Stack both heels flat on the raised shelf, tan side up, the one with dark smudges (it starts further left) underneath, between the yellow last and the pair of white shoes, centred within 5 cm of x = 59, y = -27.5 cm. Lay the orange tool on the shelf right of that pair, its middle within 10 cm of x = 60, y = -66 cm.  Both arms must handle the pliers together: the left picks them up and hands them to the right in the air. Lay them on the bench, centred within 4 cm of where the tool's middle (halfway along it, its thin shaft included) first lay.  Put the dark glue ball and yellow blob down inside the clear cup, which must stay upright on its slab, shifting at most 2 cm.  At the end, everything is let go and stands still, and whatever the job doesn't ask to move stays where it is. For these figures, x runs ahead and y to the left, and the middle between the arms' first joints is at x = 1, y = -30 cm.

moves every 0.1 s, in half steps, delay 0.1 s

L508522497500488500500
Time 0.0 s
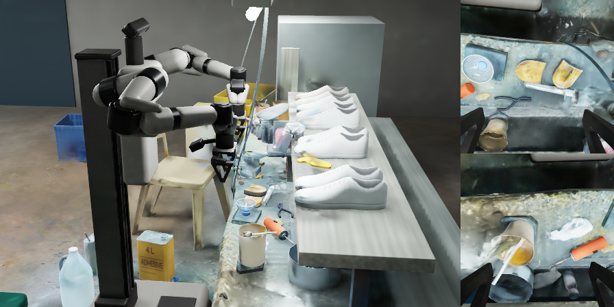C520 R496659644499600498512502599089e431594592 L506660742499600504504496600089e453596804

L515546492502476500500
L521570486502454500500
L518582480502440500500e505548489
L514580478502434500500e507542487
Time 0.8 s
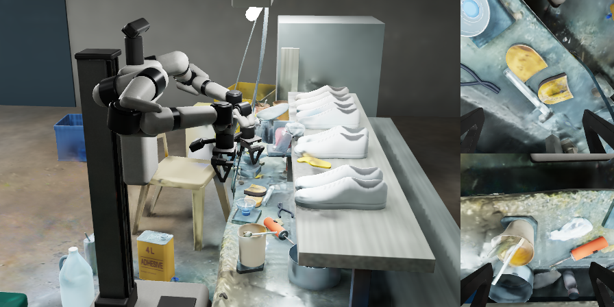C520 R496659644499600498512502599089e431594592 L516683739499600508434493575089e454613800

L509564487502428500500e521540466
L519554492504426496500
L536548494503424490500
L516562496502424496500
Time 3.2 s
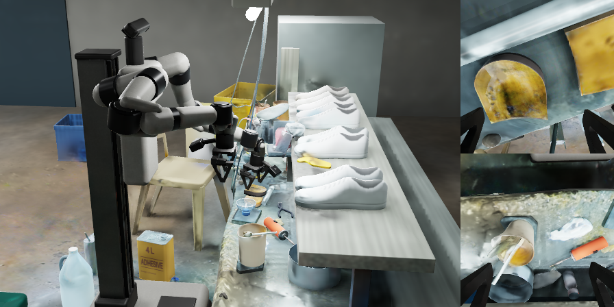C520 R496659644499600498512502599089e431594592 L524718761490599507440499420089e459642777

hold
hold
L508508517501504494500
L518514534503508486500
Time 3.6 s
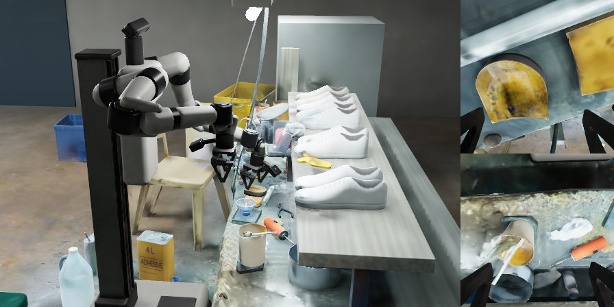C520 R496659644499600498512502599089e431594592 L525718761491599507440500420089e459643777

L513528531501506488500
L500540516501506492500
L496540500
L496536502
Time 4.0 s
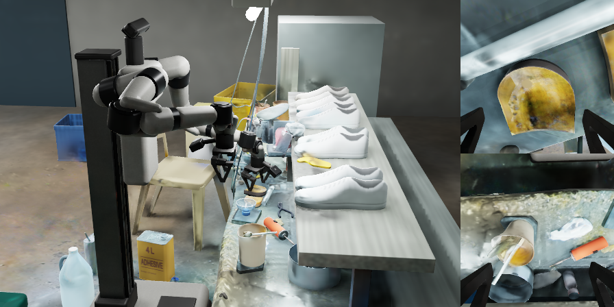C520 R496659644499600498512502599089e431594592 L527722766499600509436506423089e454647776

L500520504500498500466
L502506504500498500466
L502500504500500498478
L502500504500500500482
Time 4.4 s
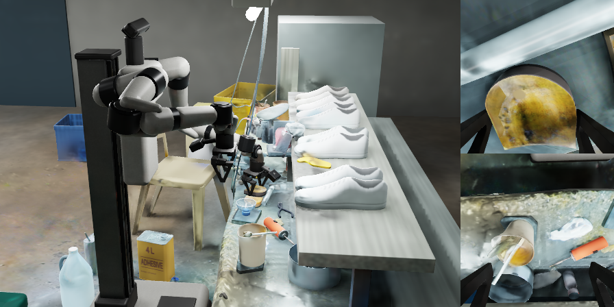C520 R496659644499600498512502599089e431594592 L527726766499600509436506423073e452649774

L502500504500500500482
L502500504500500500482
L500502504
hold
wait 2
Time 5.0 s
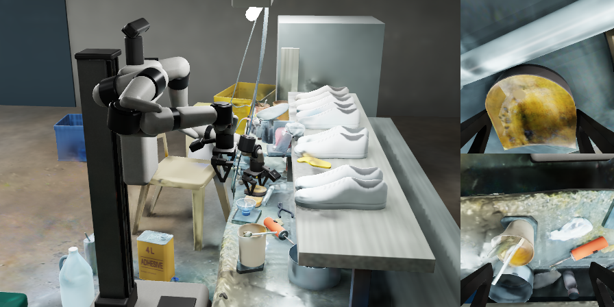C520 R496659644499600498512502599089e431594592 L527726766499600508436506423073e453649774

L499488492500502500490
L500476484
L499462454500512500490
L507450427500522498490
L504426405498540498490
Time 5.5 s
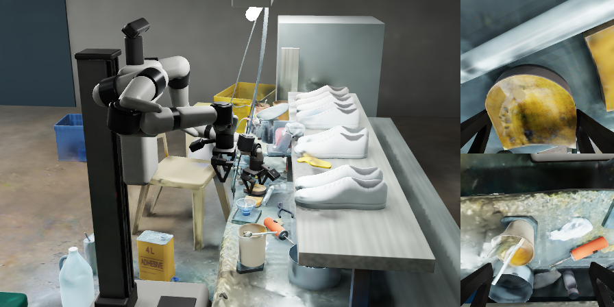C520 R496659644499600498512502599089e431594592 L526721759499600509430506429073e455645776

L500406401498554498490
L504390407500564498490
L507388415502566498490
L517386412502568498490
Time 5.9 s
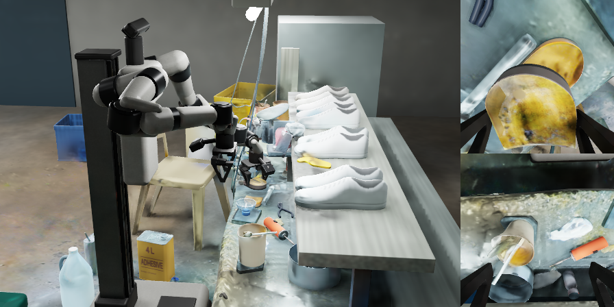C520 R496659644499600498512502599089e431594592 L526705742502600508409505458073e461635781

L523386407500566496490
L535390406500558496490
L541396405500550498490e563422471
L556404402498530500490e573426446
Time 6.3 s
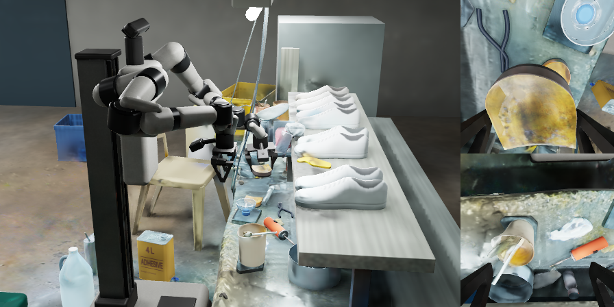C520 R496659644499600498512502599089e431594592 L531685724506600506400506500073e472621781

L573408406500512498490
L589420404
L588434400
L598450414e551458392
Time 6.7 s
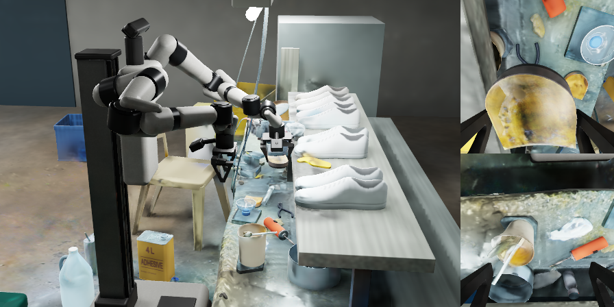C520 R496659644499600498512502599089e431594592 L549668705507600506401506509073e486610764

L598462419e543452387
L582478437
L563488445
L538506462
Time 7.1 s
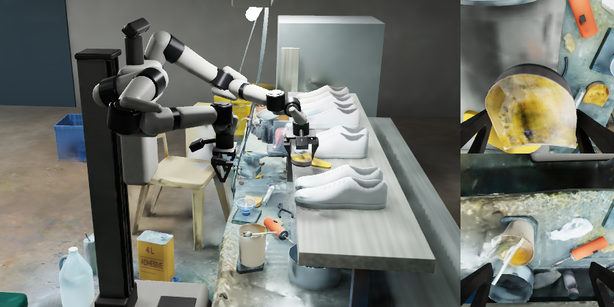C520 R496659644499600498512502599089e431594592 L566664695506600506401506509073e492604746

L524518475e505482455
L511510485e504482478
L503498492
L501494492
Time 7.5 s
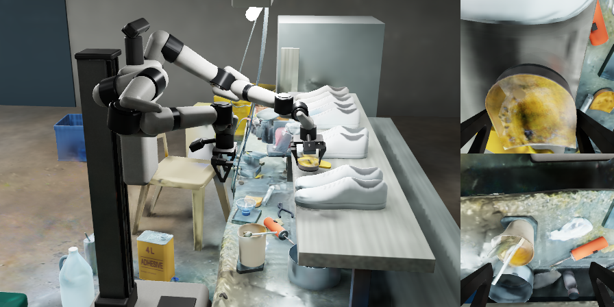C520 R496659644499600498512502599089e431594592 L569667693506600506400505508073e493603739

L499494492
L499496492
L499496494
L500498496
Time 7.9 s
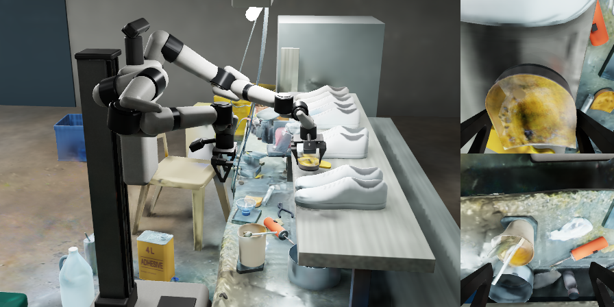C520 R496659644499600498512502599089e431594592 L569667693506600506401505509073e493602739

hold
L500500496
L500498496
hold
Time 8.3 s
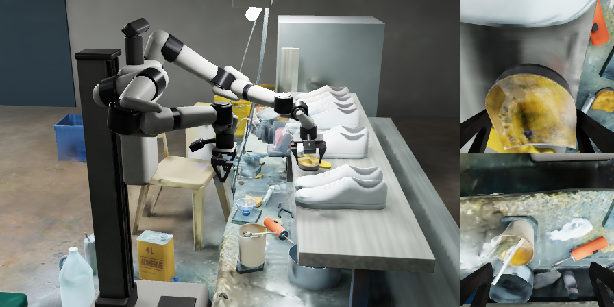C520 R496659644499600498512502599089e431594592 L569667693506600506401506509073e493602739

hold
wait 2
L500524500
L500546500498498500490
L496552500
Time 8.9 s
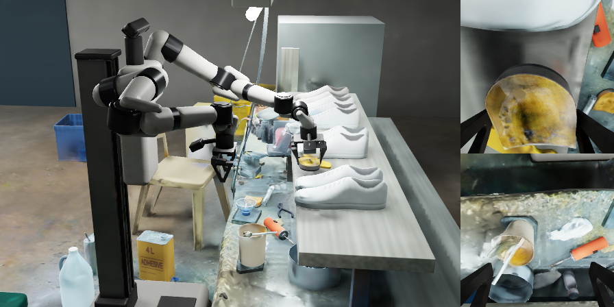C520 R496659644499600498512502599089e431594592 L569668691508600505401507510073e493603738

L497548506
L503524506500498500515
L504506502500498500515
L502500502500498500513e502492496
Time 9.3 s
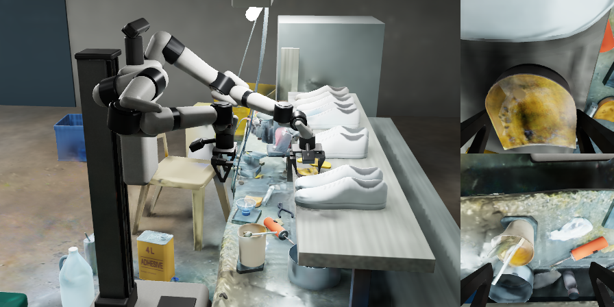C520 R496659644499600498512502599089e431594592 L568675691507600505401506509084e493606737

hold
L503502508
L501504508
L501504506
